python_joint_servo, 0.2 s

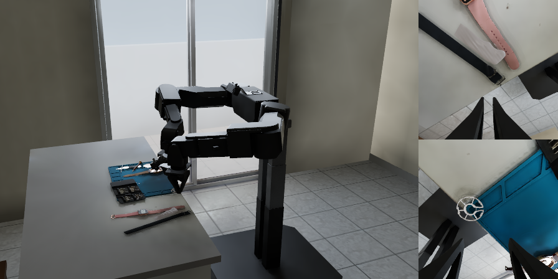R joints -93 -4 102 -83 -102 -34 76, 528 124 74, 1 0 -100, 78 -62 1, 57. L joints 99 -60 -105 93 94 -3 -83, 555 343 105, -1 0 -100, -57 -82 0, 11. Torso joints 120. Base. Camera 897 1687 805, -30 -89 -34, -95 32 0
right.servo_j([-1.626, -0.070, 1.777, -1.446, -1.783, -0.592, 1.320])
right.gripper.move(0.057)
left.servo_j([1.728, -1.045, -1.839, 1.625, 1.639, -0.046, -1.440])
left.gripper.move(0.011)
torso.move(0.120)
base.move(0.000, 0.000, 0.000)

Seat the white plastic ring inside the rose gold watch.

right.servo_j([-1.625, -0.101, 1.825, -1.420, -1.842, -0.555, 1.274])
right.gripper.move(0.058)
